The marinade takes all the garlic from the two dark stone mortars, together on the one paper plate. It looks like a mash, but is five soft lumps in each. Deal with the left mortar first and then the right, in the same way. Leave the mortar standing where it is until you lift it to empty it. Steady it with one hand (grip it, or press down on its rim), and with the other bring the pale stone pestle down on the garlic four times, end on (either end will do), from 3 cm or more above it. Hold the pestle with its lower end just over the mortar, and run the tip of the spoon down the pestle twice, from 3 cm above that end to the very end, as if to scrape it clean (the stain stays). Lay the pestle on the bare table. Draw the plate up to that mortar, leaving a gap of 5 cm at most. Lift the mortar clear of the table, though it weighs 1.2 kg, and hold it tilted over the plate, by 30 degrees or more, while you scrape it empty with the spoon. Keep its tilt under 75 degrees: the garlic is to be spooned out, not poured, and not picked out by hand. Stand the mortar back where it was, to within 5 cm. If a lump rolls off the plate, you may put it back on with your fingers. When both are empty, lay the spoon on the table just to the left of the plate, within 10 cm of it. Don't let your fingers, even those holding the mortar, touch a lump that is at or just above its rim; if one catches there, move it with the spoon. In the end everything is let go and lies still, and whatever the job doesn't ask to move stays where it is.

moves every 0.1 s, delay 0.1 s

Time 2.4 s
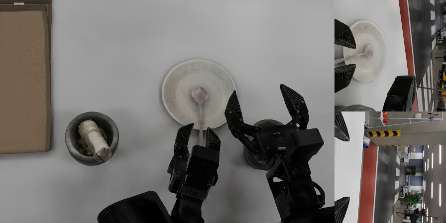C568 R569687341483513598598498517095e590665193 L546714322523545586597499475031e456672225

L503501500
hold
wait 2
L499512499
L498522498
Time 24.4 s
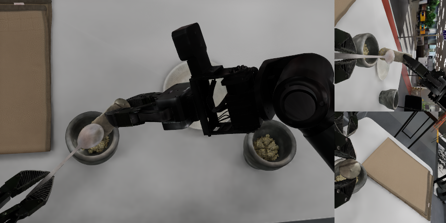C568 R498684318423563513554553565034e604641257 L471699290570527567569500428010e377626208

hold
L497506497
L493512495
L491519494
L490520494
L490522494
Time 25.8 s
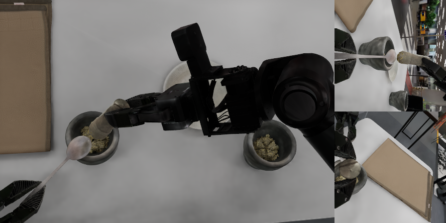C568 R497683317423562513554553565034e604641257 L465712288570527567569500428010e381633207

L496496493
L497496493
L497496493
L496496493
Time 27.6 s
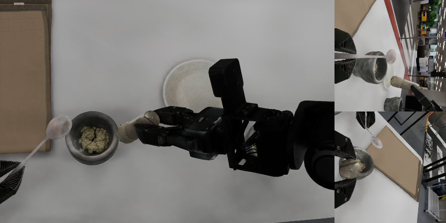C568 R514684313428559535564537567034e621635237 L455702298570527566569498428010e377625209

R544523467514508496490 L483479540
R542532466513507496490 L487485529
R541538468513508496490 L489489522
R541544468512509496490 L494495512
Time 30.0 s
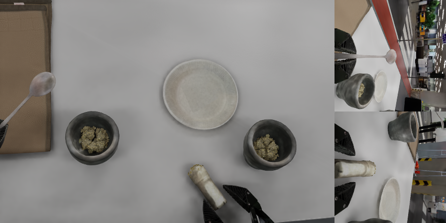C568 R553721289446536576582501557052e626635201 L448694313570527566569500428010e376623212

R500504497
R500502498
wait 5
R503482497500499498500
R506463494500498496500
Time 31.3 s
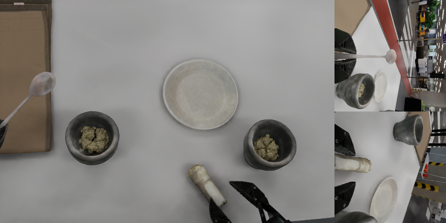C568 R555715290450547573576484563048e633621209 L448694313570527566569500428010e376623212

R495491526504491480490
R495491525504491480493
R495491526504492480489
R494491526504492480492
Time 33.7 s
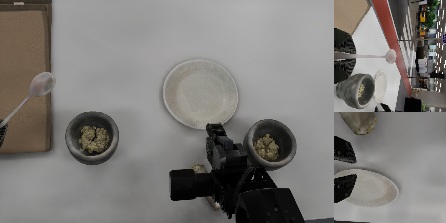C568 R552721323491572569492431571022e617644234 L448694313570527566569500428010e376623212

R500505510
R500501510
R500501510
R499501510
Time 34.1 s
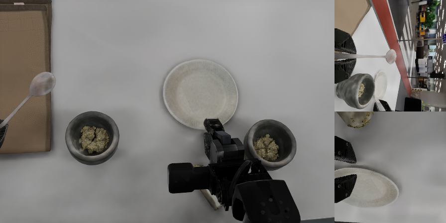C568 R552723327491572569492430571022e615646235 L448694313570527566569500428010e376623212

R500501506500500500478
R501501501500500500478
R500500500500500500486
R500500500500500500495
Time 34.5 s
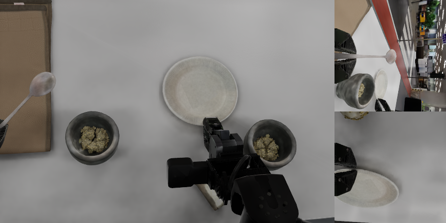C568 R551723329491571569492430571006e614646237 L448694313570527566569500428010e376623212

R500500500500500500495
R500500500500500500495
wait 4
R484500497
R469500494
R457501492
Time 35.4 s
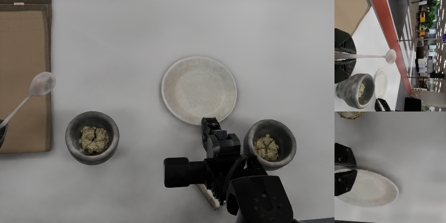C568 R548723328492571570492430571006e611648238 L448694313570527566569500428010e376623212

R459501492
R459501492
R460501492
R464501493
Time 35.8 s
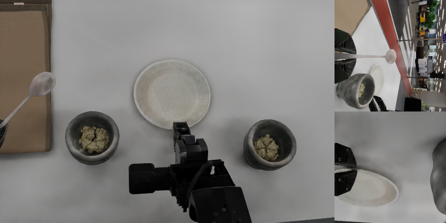C568 R530723325492571570492430571006e599655243 L448694313570527566569500428010e376623212

R470501494
R479501496e481510500
R484501496e486509496
R494502497
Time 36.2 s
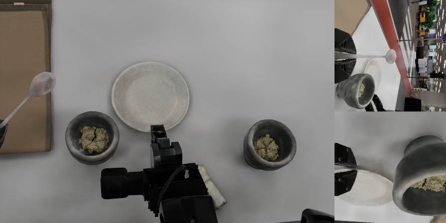C568 R521723323491571570492430571006e592659245 L448694313570527566569500428010e376623212

R498502498
R501502499
R501502499
R501502499
R501502499
R501502499
hold
R500501499499500500516
R500501499499500500516
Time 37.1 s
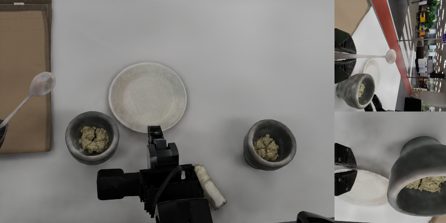C568 R520723323491571569492430571006e591660244 L448694313570527566569500428010e376623212

R500499501500500500513
R500498501501500500506
hold
hold
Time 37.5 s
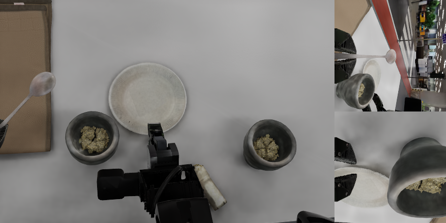C568 R520723323491572569492430571020e591660244 L448694313570527566569500428010e376623212

hold
hold
R500496497500500500514
R500493494500500500514
R498492484500500503514
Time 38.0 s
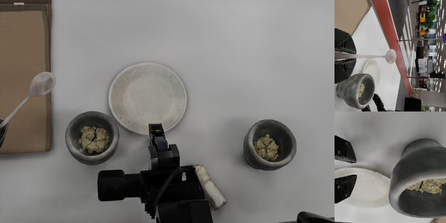C568 R521722321492572569492430571030e591660243 L448694313570527566569500428010e376623212

R497492475499501506507
R490495479498505515515e504514461
R482494491498507522513e500518449
R485498494496509525518
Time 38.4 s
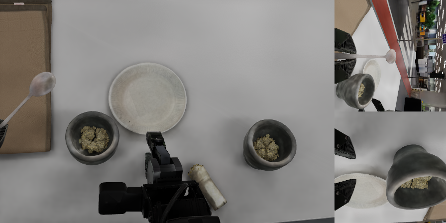C568 R517720314483571568504431573042e593662235 L448694313570527566569500428010e376623212

R485498496497510525513
R486499496497510525516
R486502496497509525511
R488503497497510524514
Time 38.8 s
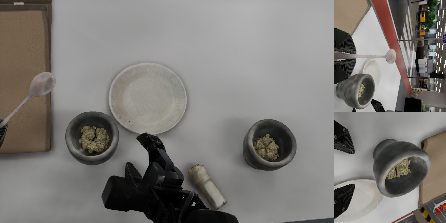C568 R508720311463564567540445574062e591667214 L448694313570527566569500428010e376623212

R488506496496510524510
R487506496497509524514
R490507497497509523511
R489507496496509523515
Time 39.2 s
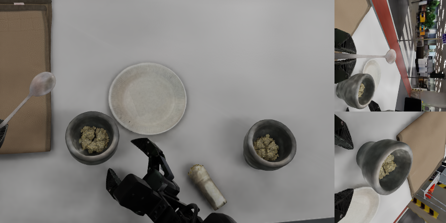C568 R501721309452554569562465570075e587669202 L448694313570527566569500428010e376623212

R488507496496509524511
R487508495496509524514
R487509495496509523510
R494507498498506513507
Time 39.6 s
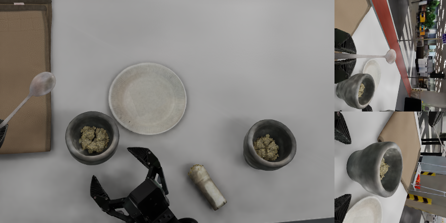C568 R495722307443538573577494564090e581669194 L448694313570527566569500428010e376623212

R501505500499502503500e500500501
R502499502e505500504
R500498502
R499498502
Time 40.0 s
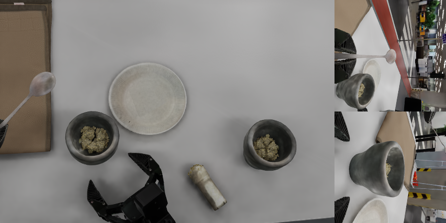C568 R494724306443536574579501561095e579669193 L448694313570527566569500428010e376623212

R500498502
R500498502
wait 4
R493501509
R486502518
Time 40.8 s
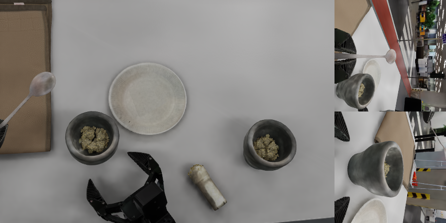C568 R493724308443536574579501561095e577670195 L448694313570527566569500428010e376623212

R482503522
R483504522e494506529
R485504520e499504530
R487503517
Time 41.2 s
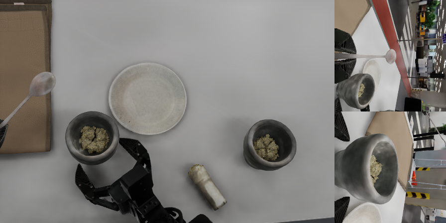C568 R486725317443535574580501561095e573672203 L448694313570527566569500428010e376623212

R490503511
R493503507
R497503503500500500460e504500511
R498502501500500500460e506499508
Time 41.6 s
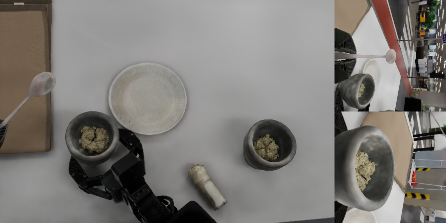C568 R483725320443535574580501561093e572673208 L448694313570527566569500428010e376623212

R499501499500499499460
R500502499500500499460
R501502499500500499460
hold
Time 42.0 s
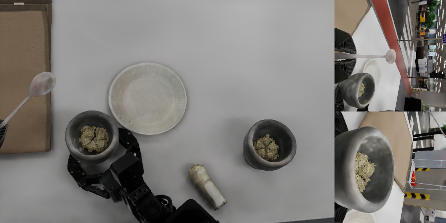C568 R483725320443535574580501561090e574673210 L448694313570527566569500428010e376623212

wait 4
R500487499
R500473499
R499461503
R497450510504500503490e514497507
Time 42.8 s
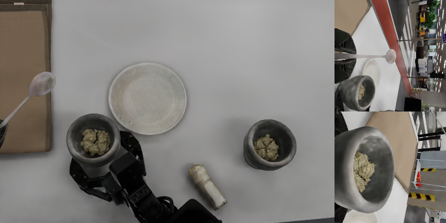C568 R485724318444541572579500561090e576672209 L448694313570527566569500428010e376623212

R503453523509497499490e518496520
R508465532513493494490
R514474538514492491490
R515477540514492490490
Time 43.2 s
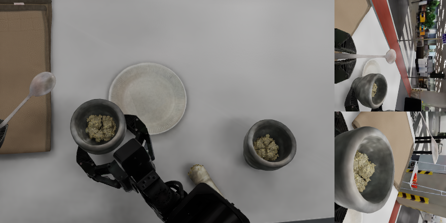C568 R490716326443539572573485566090e583670217 L448694313570527566569500428010e376623212

R515476541515492490490
R513476540515491490490
R513477539514491490490
R514478539514491490490
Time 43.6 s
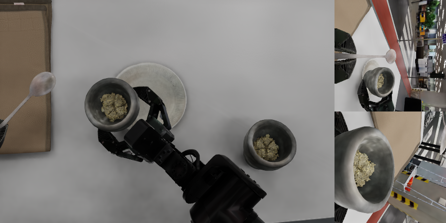C568 R497714339441538571562465570090e588667228 L448694313570527566569500428010e376622212

R514477540515491490490 L521498501494498505491
R514478540514491490490 L542495502489495509491
R514479539514491489490 L557484503490495509491
R514479539514492489490 L558485502489495509491
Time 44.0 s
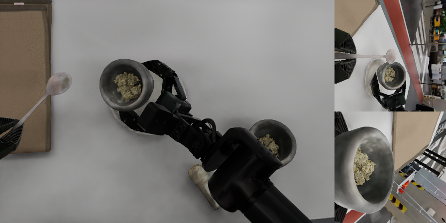C568 R505712353439538570544443570090e591662239 L457696314562541567574498433010e376621214

R515479538514492490490 L559484502489496509491
R515480537514491490490 L559483504490496509491
R521483530513491489490 L558483505490496509491
R525486524513491489490 L558483505490496509491
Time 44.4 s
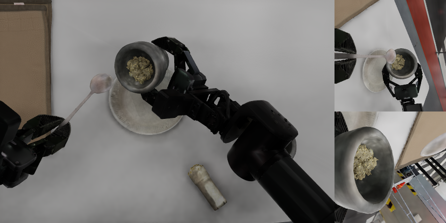C568 R513711365437538568524426563090e592656249 L479694315548563561580497440010e383630226

R524488516512492491490 L551484507492496508491e555539554
R523489511510494493490 L544488507493496507491e555528547
R514487508508496496490 L531493505495497505491
R508486507507497498490 L522495504497499503491
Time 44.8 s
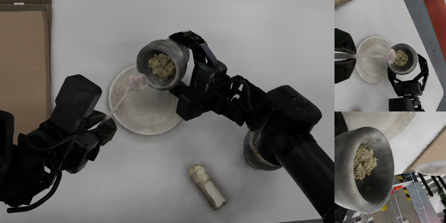C568 R525712369437539567505416554090e594651254 L497689316536575555584499446010e401644246

R499484506505497501490 L509499503
R495484506503499503490 L503500501
R493483506503500503490
R491483505503499503490
